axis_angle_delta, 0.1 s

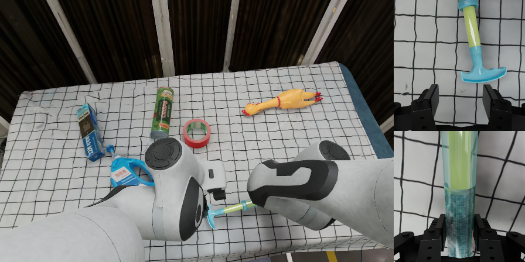R 318 -212 60, 0 19 -98, -98 -17 -4, 26. L 316 -14 125, 0 -24 -97, -100 0 0, 46. Camera 120 20 851, 50 -4 -87, -8 -100 0

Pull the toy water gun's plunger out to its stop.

right position: 0.2 0.1 -0.4; rotation: 0.12 0.15 -0.98 2.9; gripper: 0.0
left position: 0.1 -0.6 -0.3; rotation: -0.72 -0.16 0.68 0.2
